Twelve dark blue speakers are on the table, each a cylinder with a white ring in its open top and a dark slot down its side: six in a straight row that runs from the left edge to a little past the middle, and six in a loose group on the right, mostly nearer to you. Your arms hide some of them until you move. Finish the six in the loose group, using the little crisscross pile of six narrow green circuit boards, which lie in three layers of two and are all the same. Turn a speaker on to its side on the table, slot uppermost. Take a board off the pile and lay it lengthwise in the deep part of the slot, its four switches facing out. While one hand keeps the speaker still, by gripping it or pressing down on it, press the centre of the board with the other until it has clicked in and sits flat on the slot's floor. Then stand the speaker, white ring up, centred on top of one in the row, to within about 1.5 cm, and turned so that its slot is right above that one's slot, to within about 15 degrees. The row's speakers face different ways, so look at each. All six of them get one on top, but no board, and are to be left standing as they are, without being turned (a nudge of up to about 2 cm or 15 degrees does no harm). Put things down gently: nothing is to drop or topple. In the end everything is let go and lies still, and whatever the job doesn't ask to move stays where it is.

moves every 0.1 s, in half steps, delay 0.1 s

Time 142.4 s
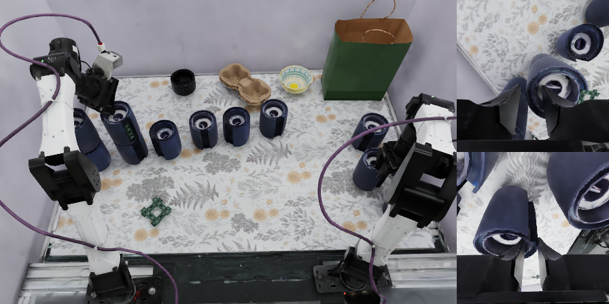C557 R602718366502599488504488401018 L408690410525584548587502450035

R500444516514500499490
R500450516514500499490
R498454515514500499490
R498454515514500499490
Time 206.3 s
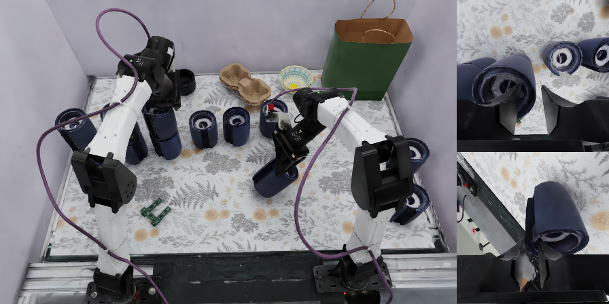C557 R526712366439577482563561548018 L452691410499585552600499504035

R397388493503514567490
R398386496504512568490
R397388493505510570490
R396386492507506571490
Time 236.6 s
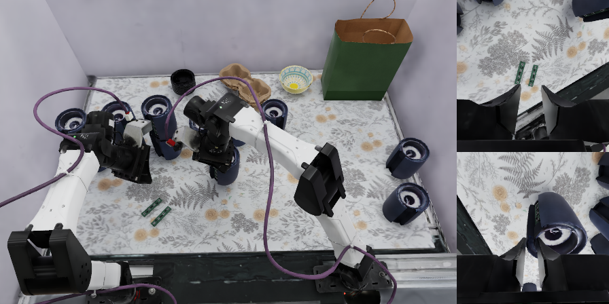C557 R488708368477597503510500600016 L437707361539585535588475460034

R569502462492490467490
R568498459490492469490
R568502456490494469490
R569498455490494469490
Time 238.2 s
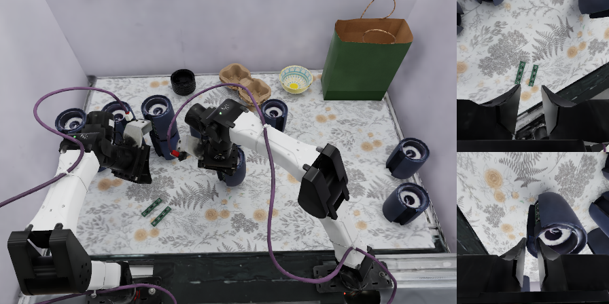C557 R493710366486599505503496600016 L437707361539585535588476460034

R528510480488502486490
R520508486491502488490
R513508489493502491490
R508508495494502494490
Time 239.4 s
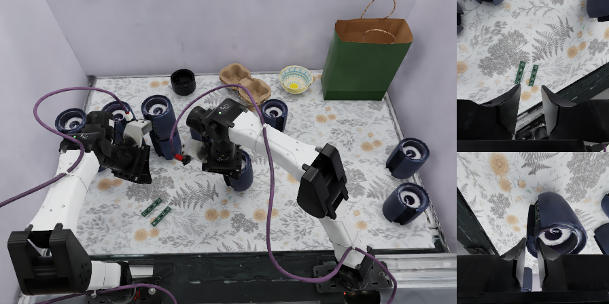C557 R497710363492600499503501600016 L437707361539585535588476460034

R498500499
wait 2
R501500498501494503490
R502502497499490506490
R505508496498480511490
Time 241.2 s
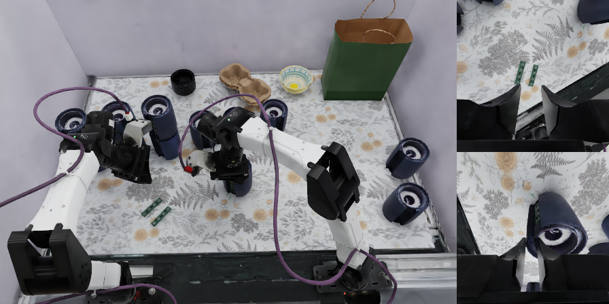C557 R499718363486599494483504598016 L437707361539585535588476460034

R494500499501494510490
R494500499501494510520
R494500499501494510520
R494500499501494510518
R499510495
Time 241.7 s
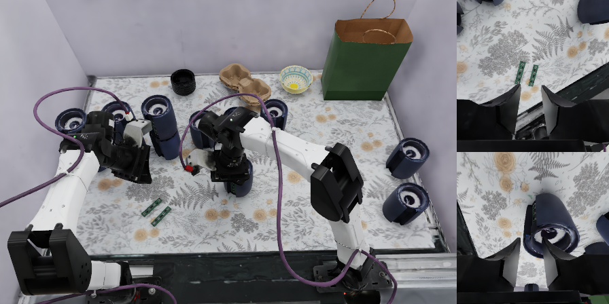C557 R498715364481598497481499598034 L437707361539585535588476460034

R505524487490500497500
R507526488490500494500
R506522490491502492500
R504518493492502493500
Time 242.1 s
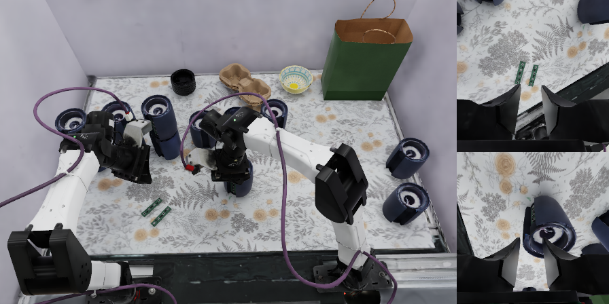C557 R498715364478598497480498598035 L437707361539585535588476460034

R506518494494502494500
R506500494498502496500
R506480494502502501500
R505462496506502506500
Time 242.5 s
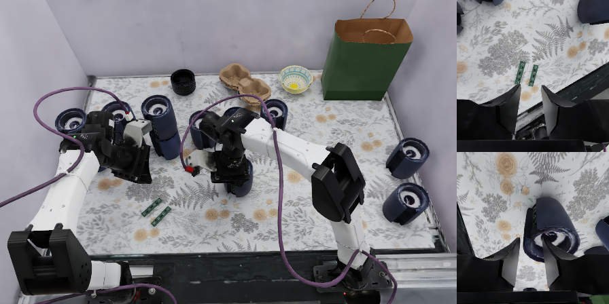C557 R498717363480598495480501598035 L437707361539585535588476460034

R504446498510502511500
R504432498512502514500
R504424498514502515500
R515420497512506512500 L510494503502502501500
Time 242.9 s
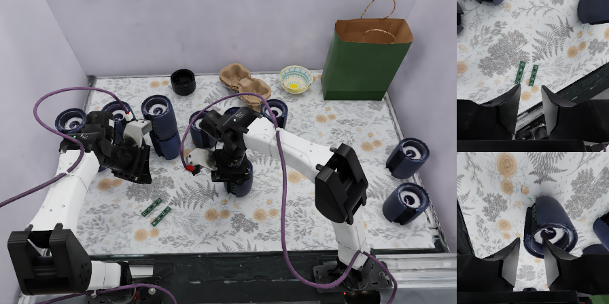C557 R498714363478597497480498598035 L437707361539585535588476460034

R528422500508510507500 L522488506506506501500
R555432505505518503500 L544478512512510500500
R575434511506524501500 L562468520518514501500
R582438511508526502500 L565462527523512500500
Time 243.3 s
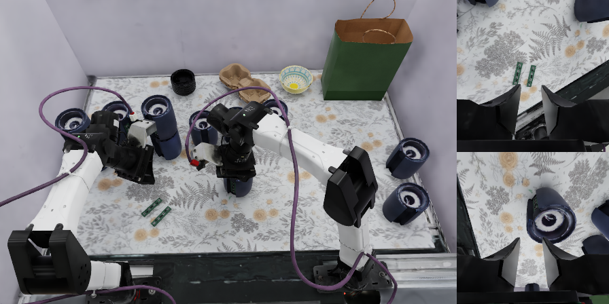C557 R503708363476597499484497599035 L441707360540585533587476457034

R592454505505528499500 L572462540526512499500
R596472503503528495500 L575462549529512498500
R599484505502528492500 L585464557531514499500
R576486505504520493500 L565470555526510499500
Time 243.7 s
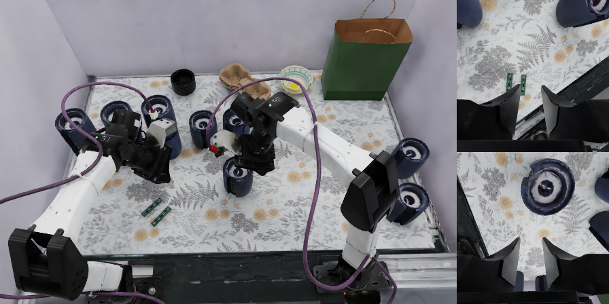C557 R516703365476597502497497600035 L452705361543583535582480446034

R576484505506520494500 L565478559526508499500
R578484506508520495500 L568486561524510498500
R593486508506524494500 L582486565526512499500
R576482510508520495500 L573482557524512498500
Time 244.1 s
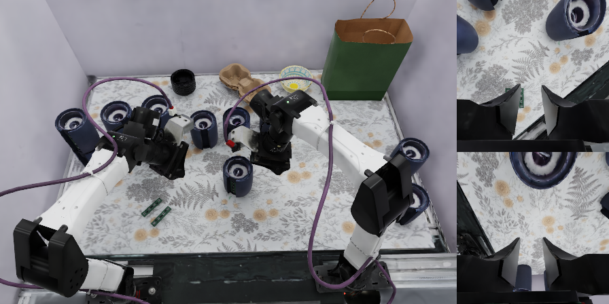C557 R527704366479598503508499600035 L462704365546580538577486438034

R576484510509518493500 L574480560525510496500
R578488506507516492500 L576478561527512497500
R592490505505520491500 L589478566530514497500
R577486508507516492500 L576478556525512496500
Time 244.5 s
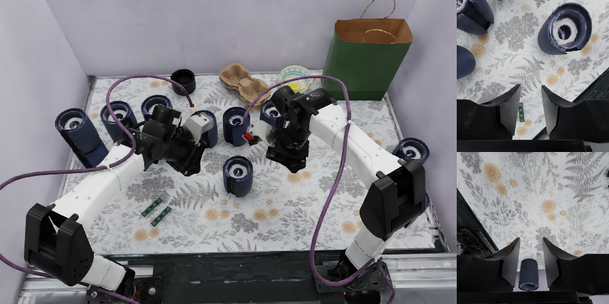C557 R538704368481598505520499598035 L473705370548578540571491431034

R577486508507516492500 L575480554525512496500
R580488506505514491500 L574478555527514497500
R595490505503518490500 L586478560530516497500
R577488504505514491500 L571480553525514496500
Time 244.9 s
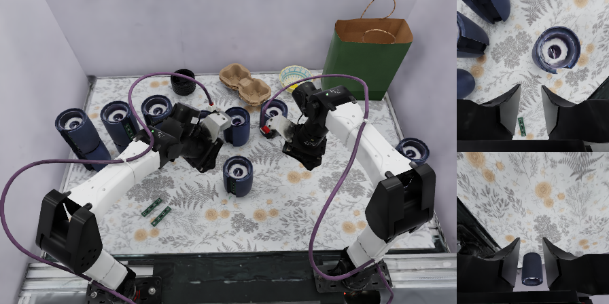C557 R550704370483598507530499595035 L483706374551576541566496425034

R575488503503514490500 L560488544525514496500
R578486502503514490500 L550492546525512496500
R593488504502518489500 L552496545525512496500
R578488502503514490500 L543498542523510497500
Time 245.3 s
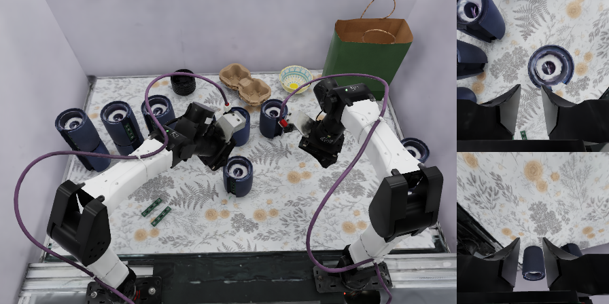C557 R561704371485599508540499592035 L491707377554573542561500421034

R575488503502512489500 L536500533518508497500
R577488504502512489500 L524498530518506497500
R592488505502518489500 L519504527515504497500
R577488508502514489500 L516508524513504498500
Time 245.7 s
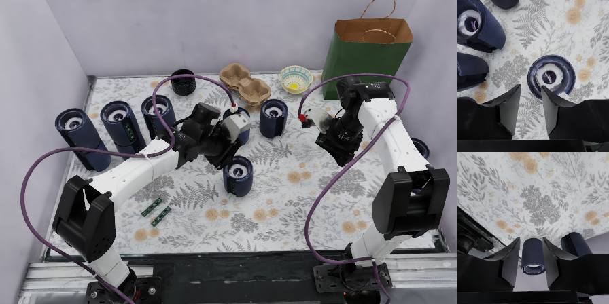C557 R573704372488599509549498587035 L495708379556570543558504419034

R575488511500514488500 L513510517509504501500
R577486515500514488500 L511508516509502501500
R591482519503518488500 L510506515507502500500
R577482515503514488500 L510506515507502500500
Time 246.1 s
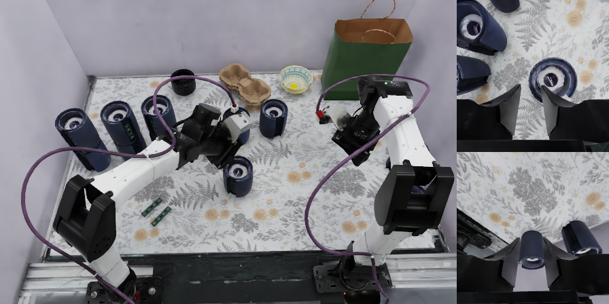C557 R584704373490599508558499581035 L495708380557569544558505419034

R575482514503514488500 L510506515507502500500
R572482515500512488500 L509506512
R577484515500514488500 L505504508
R570484511500514488500 L502502504
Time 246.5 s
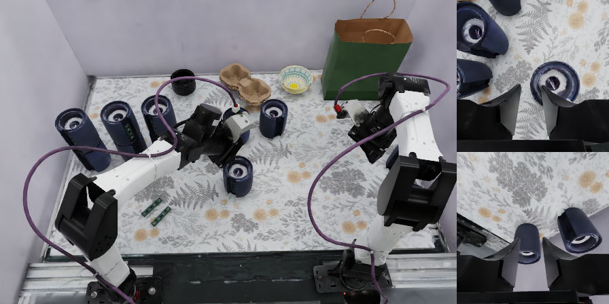C557 R595704375493599508566498575035 L496709381557568546557507418034

R556484507500510488500
R546482509502506489500
R543482509502506489500
R542484508502506489500
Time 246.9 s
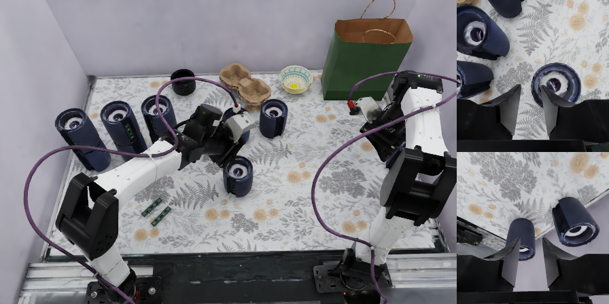C557 R603705376496600508571498571035 L497709382557568546557508418034

R536484505501506491500
R529484506501504491500
R529482506501502491500
R529482506501502491500
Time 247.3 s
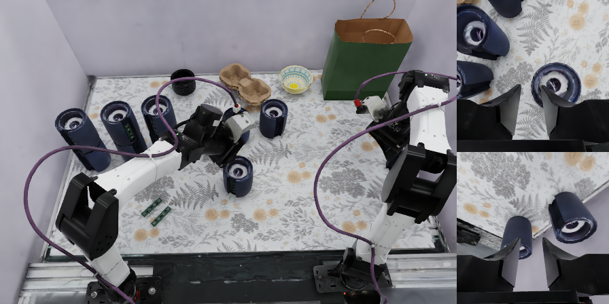C557 R607705376497600508573497568035 L497709382557568546557508418034

R531482507501504491500
R527484505501502491500
R521484503501502491500
R515484502501500491500
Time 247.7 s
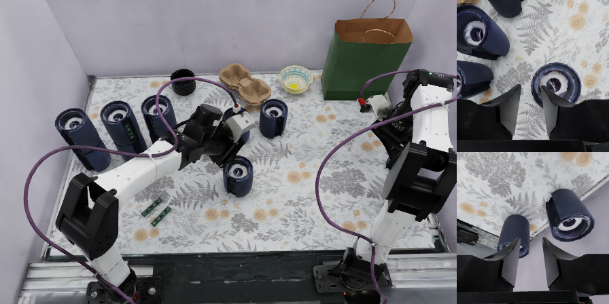C557 R610705377497600507574497567035 L497709382557568546557508418034

R512482503501500491500
R512482503502500492500
R512482503502500492500
R510486503501500494500
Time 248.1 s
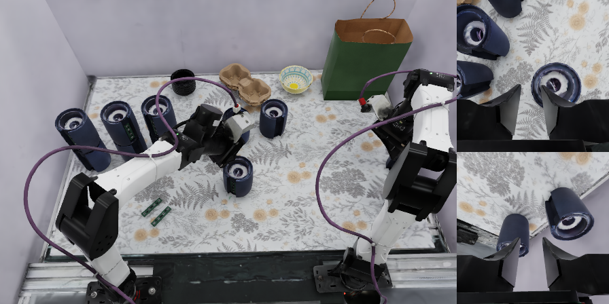C557 R610704377499600508574496567035 L497709382557568546557508418034

R507490500
R503494499
hold
hold
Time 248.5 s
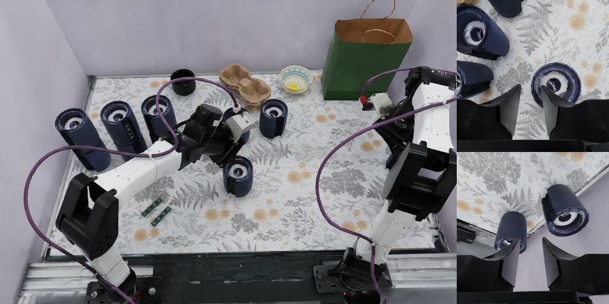C557 R611703377501600508574494567035 L497709382557568546557508418034

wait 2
R514508504 L506510497496500502500
R528514507 L514520496492500505500
R555526514 L513528498491500507500
R572534519 L512532500491500507500
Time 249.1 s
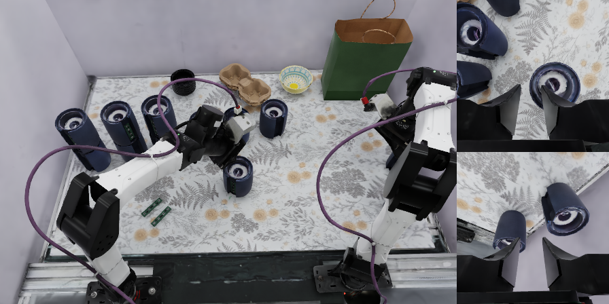C557 R613704377501600507575495566035 L497711381557569545556507418034

R556528519 L508512507
R540524519505496499500 L507504511498498499500
R525518517506494497500 L509504512498498499500
R516512516508496498500 L509512512497498501500
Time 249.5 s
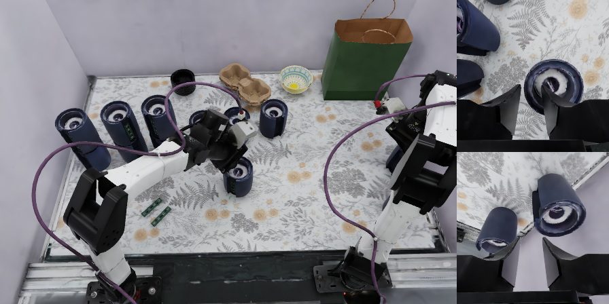C557 R622708377500600505576497565035 L497716380554573541556506417034

R509512512 L509516512496498502500
R504512509 L509504512
R501512505 L509500512
R501512503 L507500511
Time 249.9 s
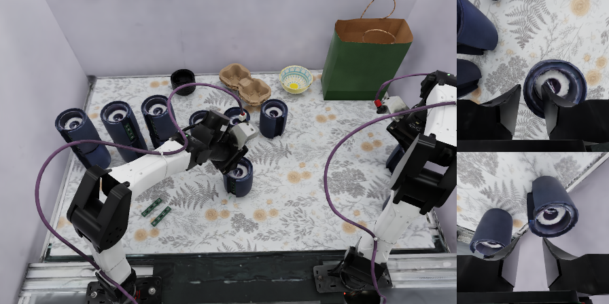C557 R623708379501600507574494567035 L497718380553575540556505417034

R501512503 L507500511
R499512502 L507500511
R498512499 L507500511
R497510498 L507500509501498498466
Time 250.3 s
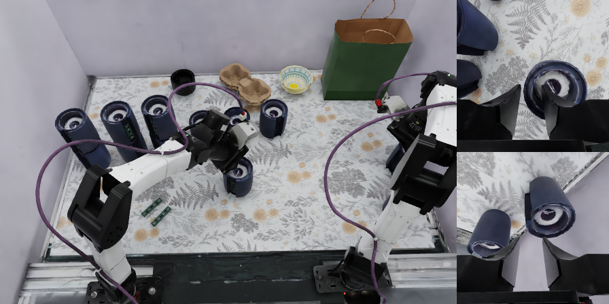C557 R624709380502600508574493567035 L498718380553575540556505417034

R497506498 L502500504501498498466
R496502500 L501500503501498498479
L501500503498498499482
L501500503498498499482
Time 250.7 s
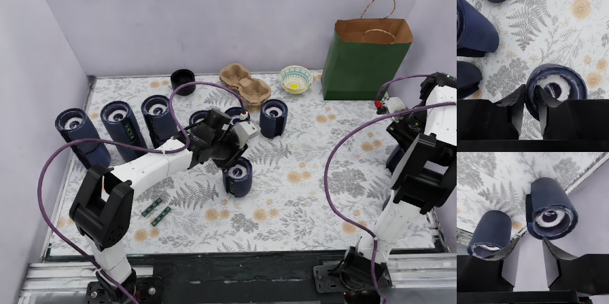C557 R624710379501600508574494567035 L498718381553574540556505417019

L501500503500498500482
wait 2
L501486503
L501472503
L500454500501500498490
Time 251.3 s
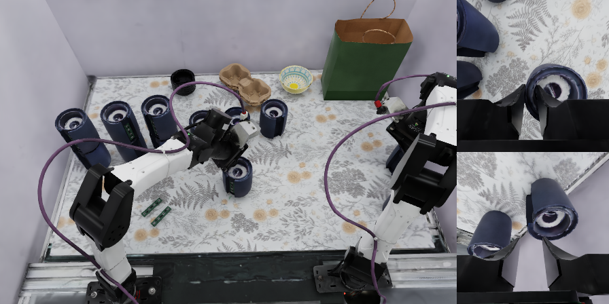C557 R624710379501600508574494567035 L498718381553575540556505417019

L500434500
L497412501505498496490
L499392502507496492490
L495368513511488486490
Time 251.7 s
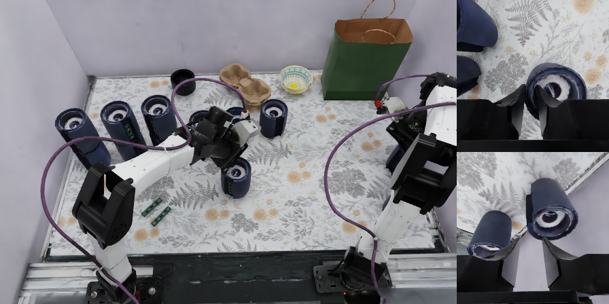C557 R624710379501600508574494567035 L497718380548579537557503418019

L493344528515482479490
L502352532519484476490
L500352535522484474490
L487352541522482474490
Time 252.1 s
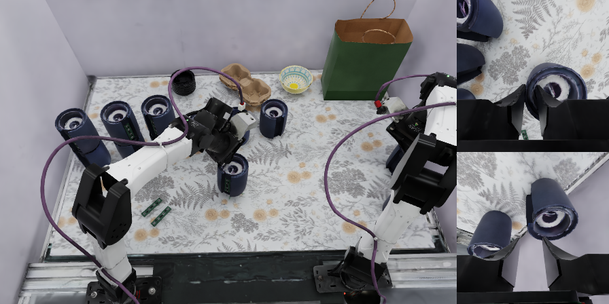C557 R624710379501600508574494567035 L494711380544582537563502422019

L475344546522478474490
L482352543522482474490
L482344550526480471490
L479348555527480474490
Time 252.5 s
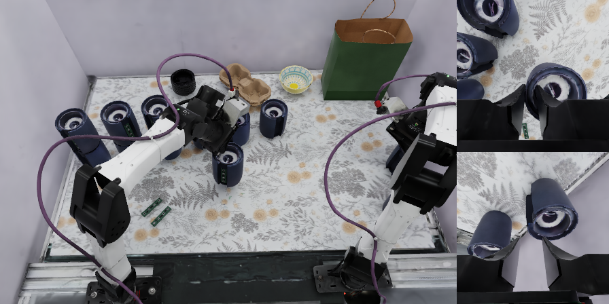C557 R624710379501600508574494567035 L490704384541581542571501429019

L489364542524486475490
L485362554526484476490
L478368561526482476490
L472368572525482478490
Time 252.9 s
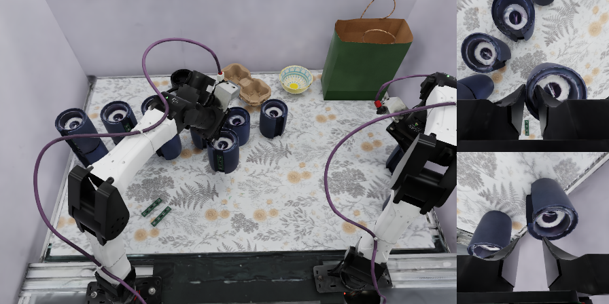C557 R624710379501600508574494567035 L485695390539579547577500436019

L464364581527480479490
L465364579528482480490
L463368578530482481490
L462372573529482482490
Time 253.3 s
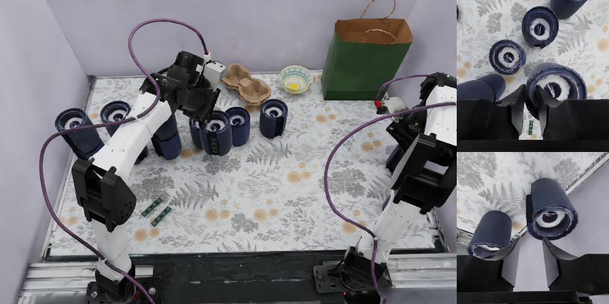C557 R624710379501600508574494567035 L478688403534578553584499446019

L469382556528486484490
L465388556529484487490
L463392550530484488490
L464392549530486488490
